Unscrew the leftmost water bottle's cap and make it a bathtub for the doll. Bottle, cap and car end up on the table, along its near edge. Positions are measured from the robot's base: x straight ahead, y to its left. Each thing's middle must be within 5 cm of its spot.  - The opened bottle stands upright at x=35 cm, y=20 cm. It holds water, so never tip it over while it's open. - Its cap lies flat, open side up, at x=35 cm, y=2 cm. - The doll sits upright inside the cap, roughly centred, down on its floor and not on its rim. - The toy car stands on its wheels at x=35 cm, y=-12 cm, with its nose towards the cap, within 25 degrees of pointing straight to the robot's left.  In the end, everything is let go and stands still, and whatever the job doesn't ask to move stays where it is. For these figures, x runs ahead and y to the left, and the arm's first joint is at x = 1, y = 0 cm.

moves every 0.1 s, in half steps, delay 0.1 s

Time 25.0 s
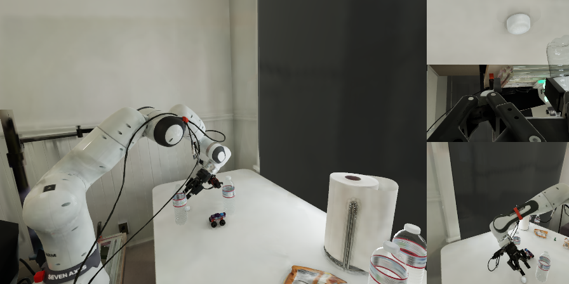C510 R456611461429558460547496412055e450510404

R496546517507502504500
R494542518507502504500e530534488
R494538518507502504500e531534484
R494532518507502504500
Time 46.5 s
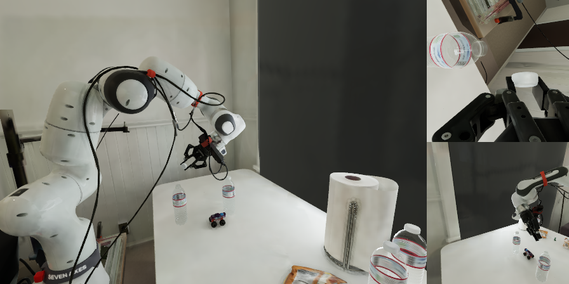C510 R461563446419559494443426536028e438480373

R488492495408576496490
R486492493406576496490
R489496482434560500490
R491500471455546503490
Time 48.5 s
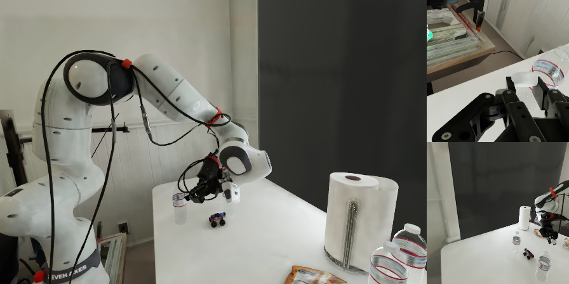C510 R469583410418547532525480595028e437477360

R498578474494534516490
R499586478494534518490
R499590480495534520490
R501592479495534520490
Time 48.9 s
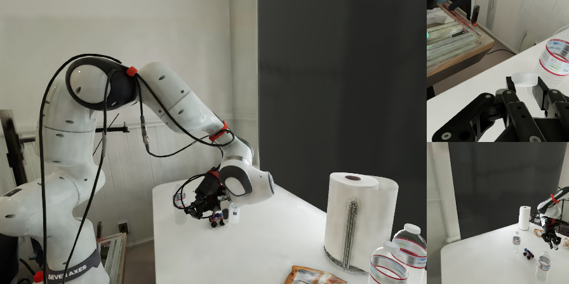C510 R469596404419542541539486591028e443482357

R501592477495534520490
R502590477492532518490
R505588478492532518490
R506578482494530516490
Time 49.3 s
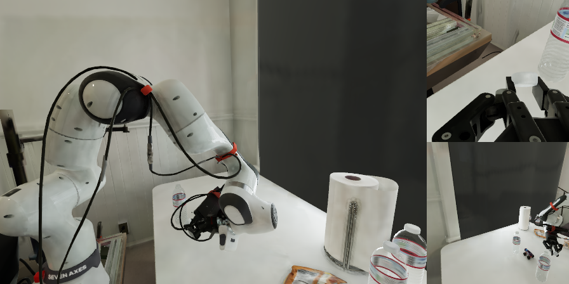C510 R469608400421538548549493587028e450488354

R510556489497526513490
R513546493497522511490
R514540497498518509490
R514536499498518507490
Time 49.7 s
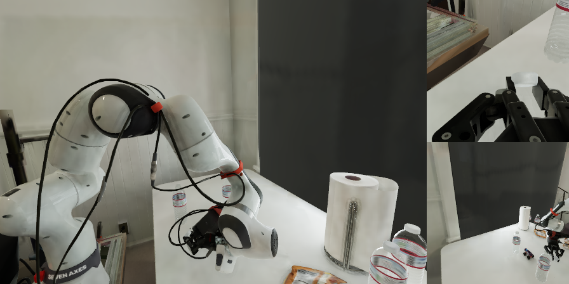C510 R468619397422534553556498583028e456495351

R512532499497516505490
R512524499497516505490
R511520501499514504490
R511518501499512502490
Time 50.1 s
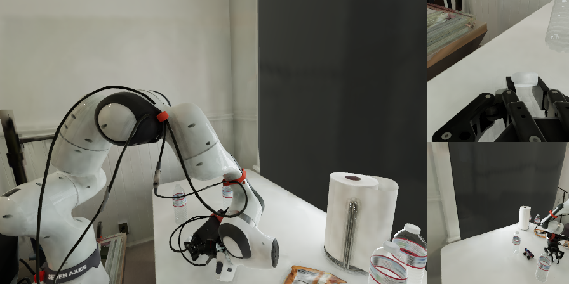C510 R469623396423533554558499582028e459498350

R511518503499512502490
R509516504499512502490
R509516502500512502490
R509514502500510502490
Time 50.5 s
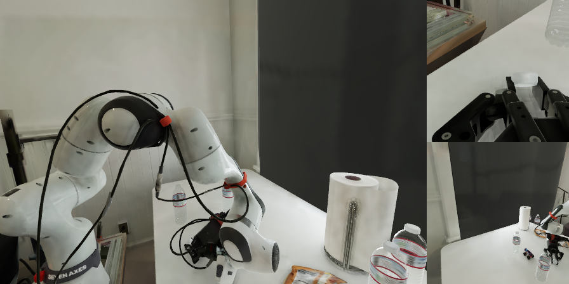C510 R469626396423533555558500581028e460500350

R509510502500510502490e505506503
R509508502500510502490e503504503
R507508502500510502490
R502508501500510502490
